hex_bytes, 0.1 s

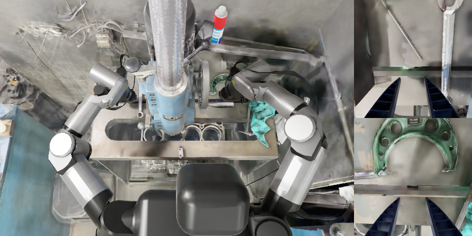R 238 1015 478, -5 98 17, 100 5 2, 45. L -229 1017 478, 0 98 18, 100 -1 3, 42. Camera 1048, 0 93 36, 100 0 0

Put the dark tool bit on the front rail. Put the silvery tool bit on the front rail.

81A7E58837F77CC8098FE8217F88678107BC7F497A
